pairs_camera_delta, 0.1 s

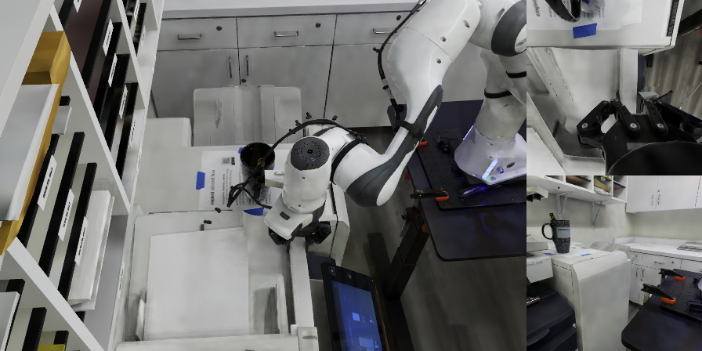R 78 165 1141, -2 60 80, 100 -1 3, 39. Camera 1055, 0 -62 -78

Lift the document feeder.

position x=-13 y=-38 z=-48 rotation rx=-1.2 ry=+1.3 rz=-1.0 grip=-39
